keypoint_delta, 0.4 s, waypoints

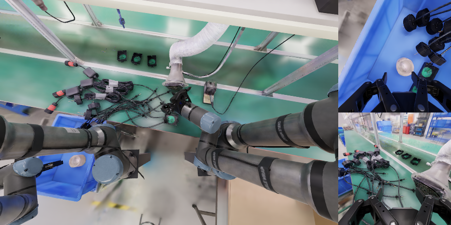R -6 592 281, -57 55 61, 73 0 69, 88. L -682 775 -85, -4 99 12, 94 0 33, 68. Camera 769, 1 95 31, 100 -2 0

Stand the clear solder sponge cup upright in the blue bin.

R500500500 L501432500519500507482500494
